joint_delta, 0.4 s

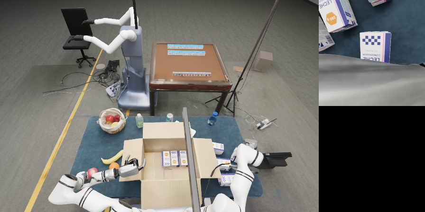R joints 66 -60 -31 -72 17 23 -36, 422 -587 146, -10 13 -99, 88 -45 -15, 82, tips -28 80 131, -43 150 141, -39 72 81, -50 83 67, -67 79 58. L joints -30 -54 -3 -88 141 90 65, 319 188 310, 80 -27 -53, -30 -95 4, 87, tips 27 74 134, 48 149 144, 39 75 76, 52 82 65, 66 79 53. Camera -119 77 1277, 66 -3 -75, -3 -100 1

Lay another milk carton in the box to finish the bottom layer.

R475458511534493512511507t500500500i500500500 L500500500500500500500506t500501500i500500500
